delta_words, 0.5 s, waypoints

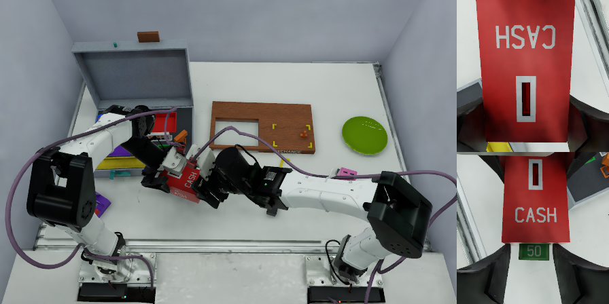R -65 821 353, -75 58 31, 39 0 92, 49. L -152 854 393, 65 71 -27, -38 -1 -93, 72. Camera 976, 0 87 49, 100 0 0

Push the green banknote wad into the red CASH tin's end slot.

R right 39 down 6 near 13 cw 1 tipright 1 open 1 L left 3 down 3 away 3 tipaway 1 tipleft 1 close 13
